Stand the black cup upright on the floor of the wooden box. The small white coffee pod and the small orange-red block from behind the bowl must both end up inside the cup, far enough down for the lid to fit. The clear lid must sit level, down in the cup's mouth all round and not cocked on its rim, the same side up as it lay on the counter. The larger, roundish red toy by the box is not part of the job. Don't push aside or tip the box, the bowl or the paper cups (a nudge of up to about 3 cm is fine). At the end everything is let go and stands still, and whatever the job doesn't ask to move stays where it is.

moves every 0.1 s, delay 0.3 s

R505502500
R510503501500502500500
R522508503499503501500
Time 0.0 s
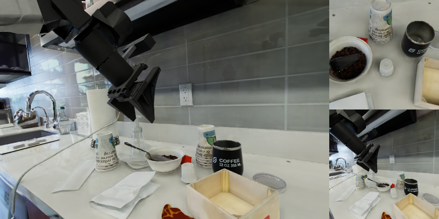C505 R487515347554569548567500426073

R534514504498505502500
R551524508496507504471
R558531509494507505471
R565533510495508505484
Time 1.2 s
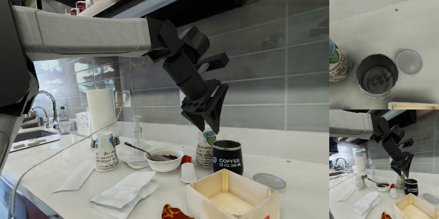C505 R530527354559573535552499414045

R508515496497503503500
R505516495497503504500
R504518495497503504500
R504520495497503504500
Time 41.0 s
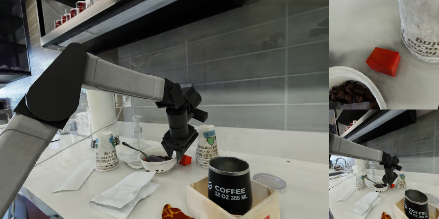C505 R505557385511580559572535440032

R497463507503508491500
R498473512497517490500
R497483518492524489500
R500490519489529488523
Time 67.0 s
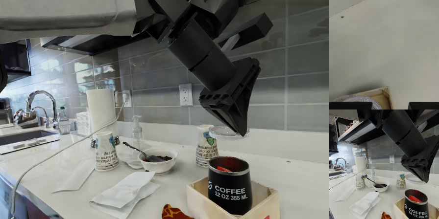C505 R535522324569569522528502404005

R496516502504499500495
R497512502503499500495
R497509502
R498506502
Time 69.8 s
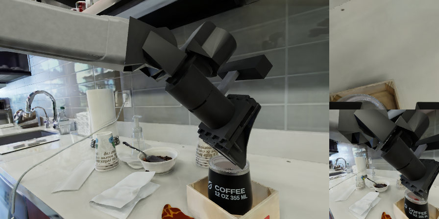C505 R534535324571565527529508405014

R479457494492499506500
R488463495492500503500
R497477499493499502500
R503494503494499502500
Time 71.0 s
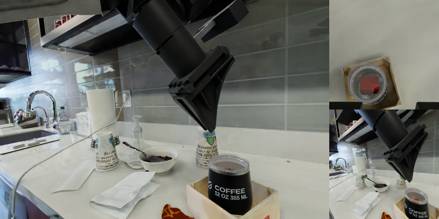C505 R519517319562576520527503404014

hold
hold
hold
hold
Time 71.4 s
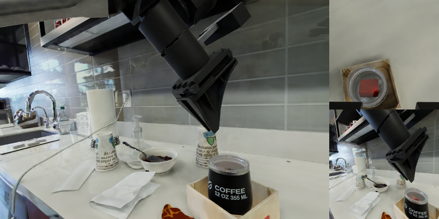C505 R521517320562577519528501404014

hold
hold
hold
hold
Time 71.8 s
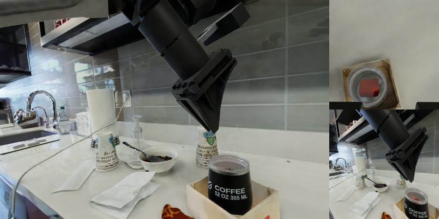C505 R520517320561577519528501404014

hold
hold
hold
hold
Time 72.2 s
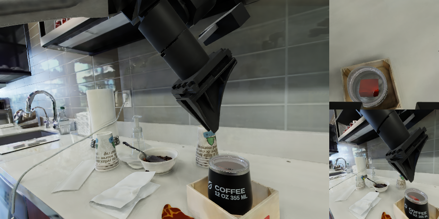C505 R520517320561577519528501404014

hold
hold
hold
hold
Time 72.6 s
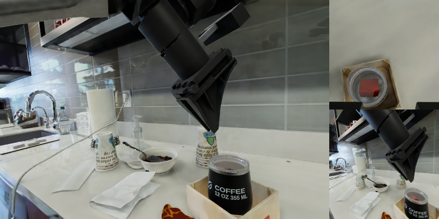C505 R520517320561577519528501404014

done
